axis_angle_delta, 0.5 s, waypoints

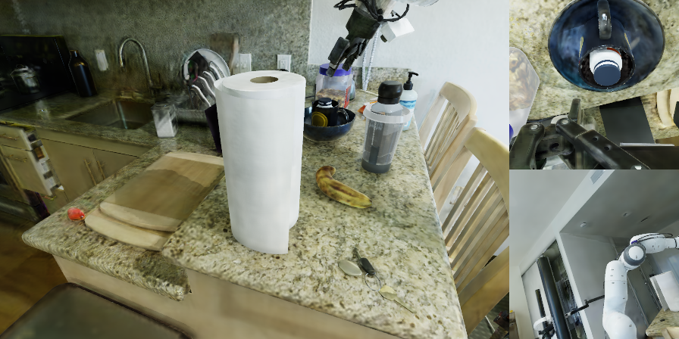R 762 -113 205, 39 7 -92, -17 98 0, 88. Camera 238 571 395, 69 -50 -52, -60 -80 -3

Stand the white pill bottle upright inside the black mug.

position: 0.2 -0.1 0.0; rotation: -0.23 -0.91 0.36 0.3; gripper: 8.8
